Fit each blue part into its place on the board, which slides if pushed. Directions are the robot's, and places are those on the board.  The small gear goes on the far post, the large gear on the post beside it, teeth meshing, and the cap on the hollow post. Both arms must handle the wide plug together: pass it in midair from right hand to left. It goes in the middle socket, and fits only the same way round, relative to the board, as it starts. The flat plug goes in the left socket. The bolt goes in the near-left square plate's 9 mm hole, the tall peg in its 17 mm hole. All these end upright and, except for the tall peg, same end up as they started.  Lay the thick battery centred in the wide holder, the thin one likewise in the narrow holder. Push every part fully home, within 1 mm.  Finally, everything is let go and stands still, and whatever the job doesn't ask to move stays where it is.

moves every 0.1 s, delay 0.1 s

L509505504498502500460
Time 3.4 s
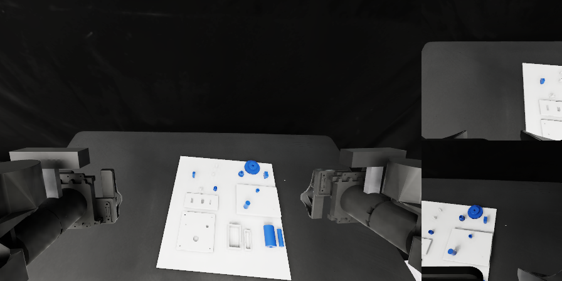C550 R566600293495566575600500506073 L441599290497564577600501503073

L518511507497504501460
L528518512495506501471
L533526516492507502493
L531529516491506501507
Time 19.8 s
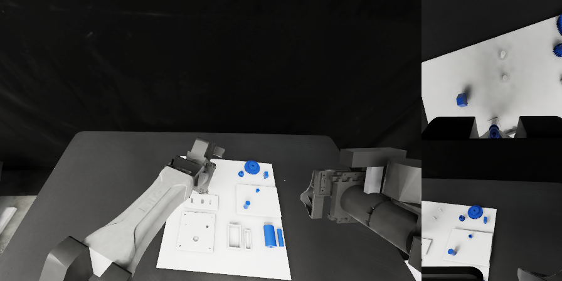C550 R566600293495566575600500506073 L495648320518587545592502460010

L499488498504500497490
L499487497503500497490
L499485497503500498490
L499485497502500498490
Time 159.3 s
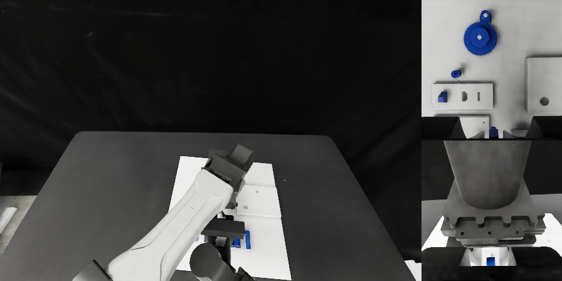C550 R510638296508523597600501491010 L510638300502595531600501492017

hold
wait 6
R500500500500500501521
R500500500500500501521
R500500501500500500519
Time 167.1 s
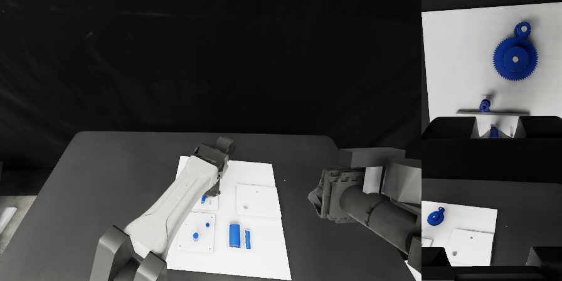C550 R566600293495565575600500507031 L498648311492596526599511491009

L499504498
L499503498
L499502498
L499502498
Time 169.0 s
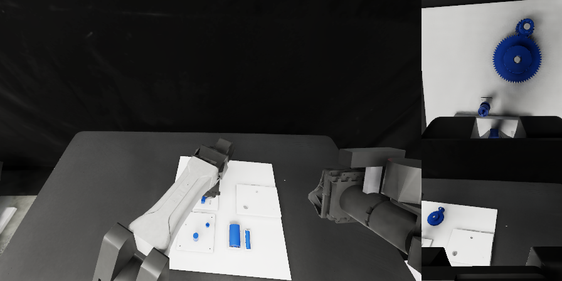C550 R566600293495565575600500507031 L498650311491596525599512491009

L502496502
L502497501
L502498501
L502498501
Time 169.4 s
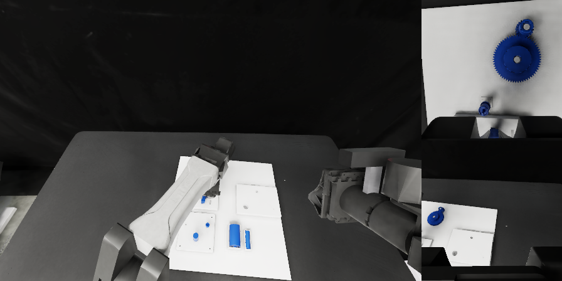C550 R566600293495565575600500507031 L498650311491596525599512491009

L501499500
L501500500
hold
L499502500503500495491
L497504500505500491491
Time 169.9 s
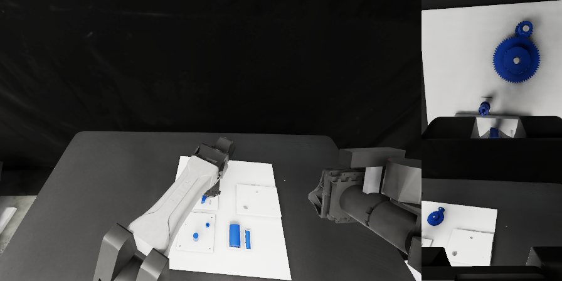C550 R566600293495565575600500507031 L498650311491596526599512492009

L496503499506500490491
L498503498504500490491
L498503498502501493491
L499503498501501496491
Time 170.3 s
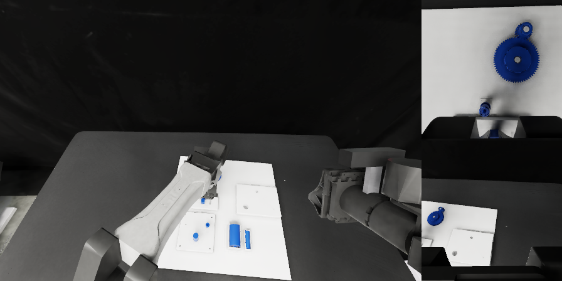C550 R566600293495565575600500507031 L497651311499595532600503493010

L499503498
L499503498
L499503498
L499503498
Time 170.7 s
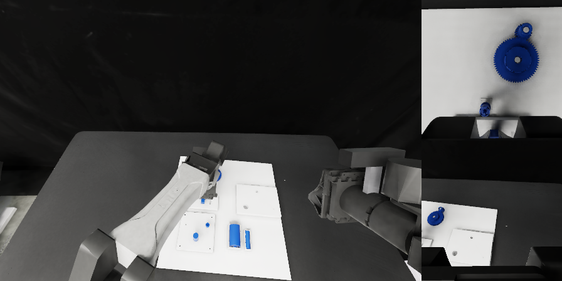C550 R566600293495565575600500507031 L497651311500595532600503493010

L499503498
L499503498
L499503498
L499503498
L499503498
L499503498
L499503498
L500501499
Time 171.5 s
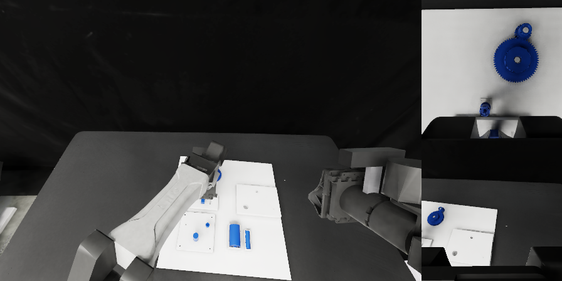C550 R566600293495565575600500507031 L497651311500595533600503493010

L501500500
L501499500499501499517
L501498501499501499517
L501491502500500499515
L500483504
L499473504
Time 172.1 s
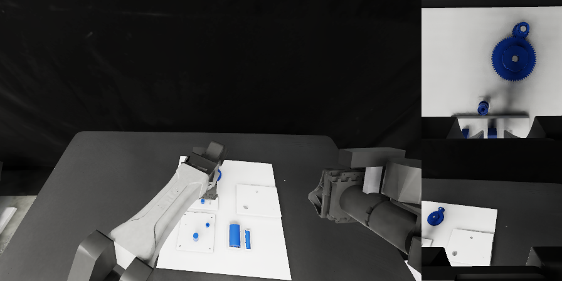C550 R566600293495565575600500507031 L498649311501595531600501492025

L500466505
L487460499506499501500
L474456495510498500500
L456450486513497501500
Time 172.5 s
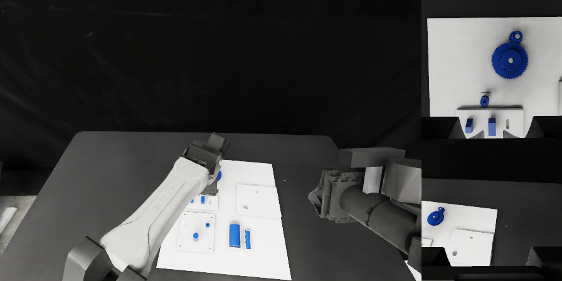C550 R566600293495565575600500507031 L498643310501595532600501492025

L442442483517497501500
L435441482520497502500
L434447479519497504500
L435454477517498505500
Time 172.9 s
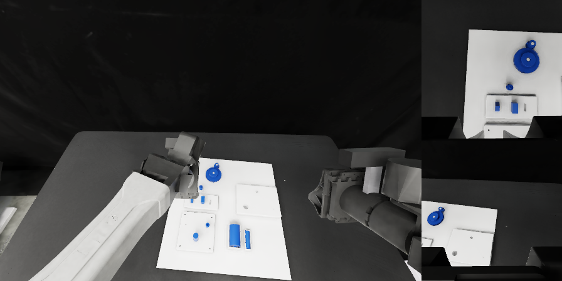C550 R566600293495565575600500507031 L483627305503588548600498497025

L436458476516498505500
L436459475516498505500
L438459474516499505500
L442459474515500504500
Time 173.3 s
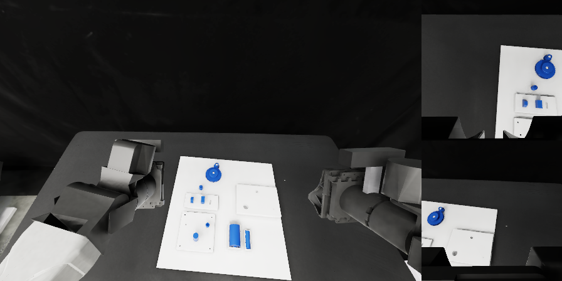C550 R566600293495565575600500507031 L463614299499578563600499502025

L444461474515500504500
L455469478512501504500
L465477480509502503500
L482489487505504503500
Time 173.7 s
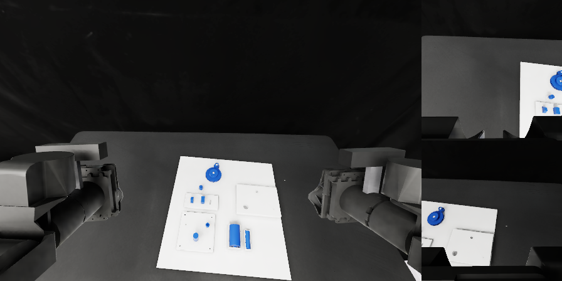C550 R566600293495565575600500507031 L444600292495565576600500507025

L492497491502504502500
L498501494500503502500
L497501494
L496500495
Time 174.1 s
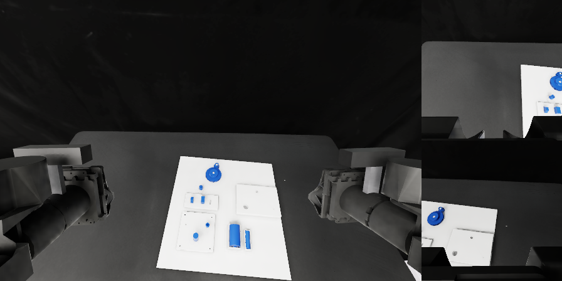C550 R566600293495565575600500507031 L443599291497564577600499504025

L496500495
L496500495
L497499496
L498499497
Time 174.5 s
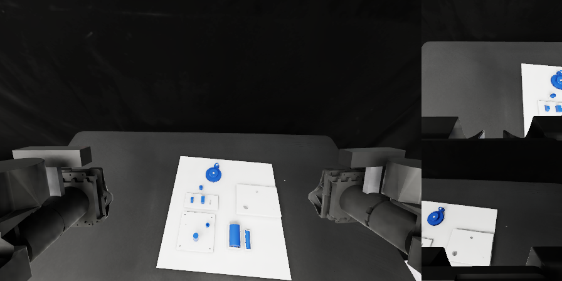C550 R566600293495565575600500507031 L442599290497564577600501503025

hold
hold
hold
hold
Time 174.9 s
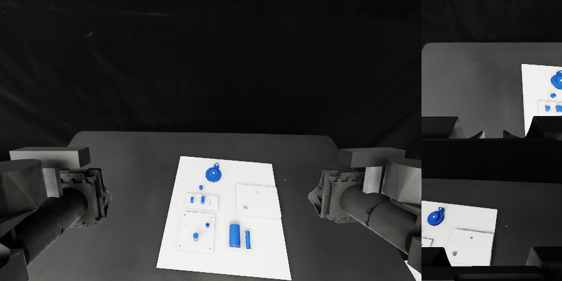C550 R566600293495565575600500507031 L442599290497563577600501503025

hold
hold
hold
hold
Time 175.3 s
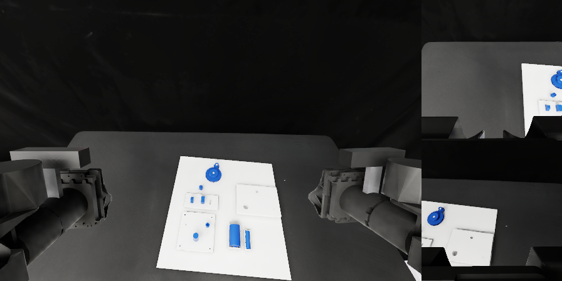C550 R566600293495565575600500507031 L442599290497564577600501503025

hold
hold
hold
hold
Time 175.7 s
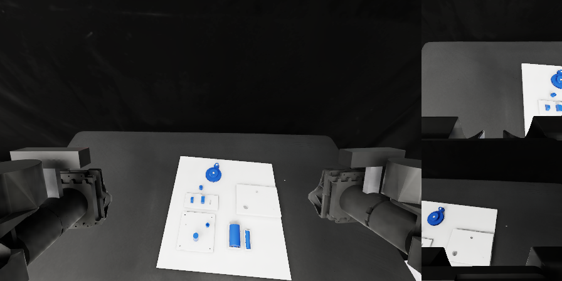C550 R566600293495565575600500507031 L442599290497564577600501503025

hold
hold
hold
hold
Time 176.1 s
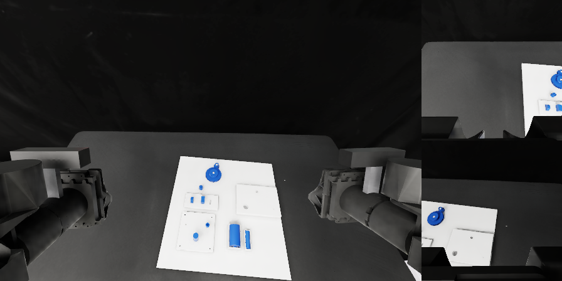C550 R566600293495565575600500507031 L442599290497564577600501503025

done
